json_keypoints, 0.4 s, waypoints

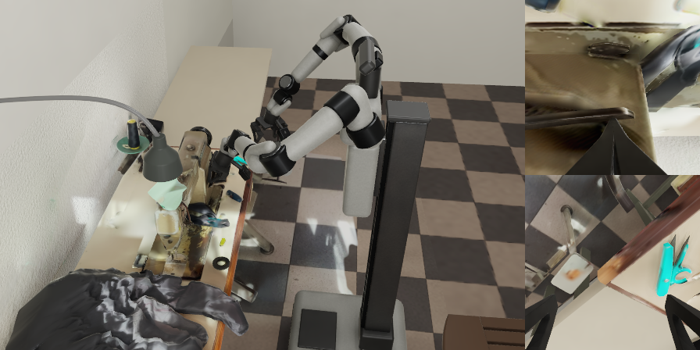R 343 -324 99, 24 -11 -97, 70 71 9, 89. L 491 -6 101, 47 4 -88, -7 100 0, 0. Camera 79 1577 1237, 12 -82 -56, -99 -14 0
{"right": {"points": [314.4, -311.5, 215.0, 304.7, -362.9, 93.9, 381.1, -285.3, 104.2]}, "left": {"points": [434.4, -10.6, 207.1, 490.2, 3.8, 101.3, 491.6, -16.1, 101.3]}}

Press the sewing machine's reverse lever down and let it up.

{"right": {"points": [314.4, -311.4, 214.9, 304.7, -362.8, 93.9, 381.2, -285.2, 104.3]}, "left": {"points": [431.7, -13.3, 190.7, 486.7, -0.7, 84.3, 487.8, -20.7, 84.4]}}
